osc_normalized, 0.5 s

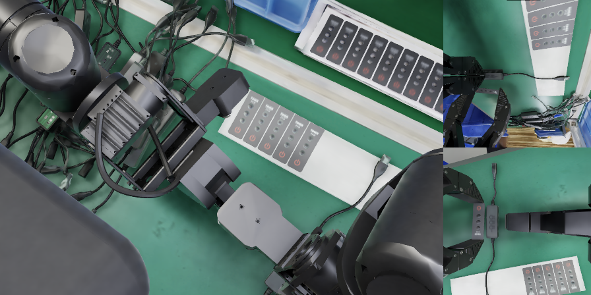R 206 -185 49, 1 0 -100, 99 -11 0, 71. L 214 -116 56, -8 -73 -68, -7 -67 73, 0. Camera 138 -98 750, 20 13 -97, 57 -82 1

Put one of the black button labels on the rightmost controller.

[0.018, 0.102, -0.102, 0.000, 0.000, 0.000, -0.14, 0.003, 0.001, 0.001, 0.000, 0.000, 0.000, 1.00]
